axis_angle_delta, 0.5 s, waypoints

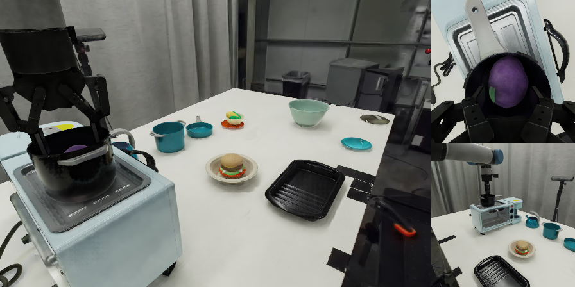R 660 332 277, 0 0 -100, -49 -87 0, 62. Camera 286 491 442, 49 -74 -46, -84 -55 -3

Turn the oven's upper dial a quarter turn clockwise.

position: 2.5 -5.8 5.7; rotation: 0.72 0.35 -0.59 18.1; gripper: 6.2
